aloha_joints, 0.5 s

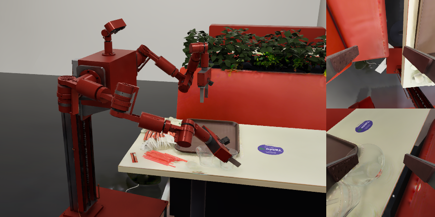R joints -5 71 -19 -40 144 36 -42, 681 -216 70, 49 58 -65, 63 -75 -19, 94. L joints -139 -71 114 -113 -56 141 -53, 400 408 107, 3 -2 -100, 0 -100 2, 94. Camera 902 -1677 818, -32 88 -34, 94 34 0
[-2.433, -1.247, 1.994, -1.973, -0.971, 2.466, -0.916, 1.00, -0.085, 1.231, -0.330, -0.698, 2.514, 0.624, -0.724, 1.00]

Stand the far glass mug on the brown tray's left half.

[-2.426, -1.249, 1.994, -1.982, -0.972, 2.469, -0.922, 1.00, -0.092, 1.242, -0.328, -0.678, 2.516, 0.631, -0.728, 0.20]
